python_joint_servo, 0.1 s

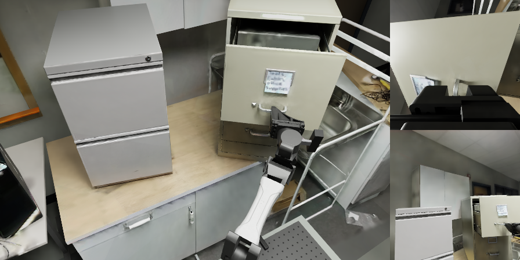R joints -60 66 82 -3 -21 94, 262 -244 535, 77 -60 20, 15 -13 -98, 8. Camera -285 338 1163, 64 -33 -69, -47 -88 -1
arm.servo_j([-1.042, 1.156, 1.430, -0.061, -0.374, 1.644])
arm.gripper.move(0.008)

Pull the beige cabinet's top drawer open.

arm.servo_j([-1.045, 1.125, 1.427, -0.097, -0.367, 1.650])
arm.gripper.move(0.035)
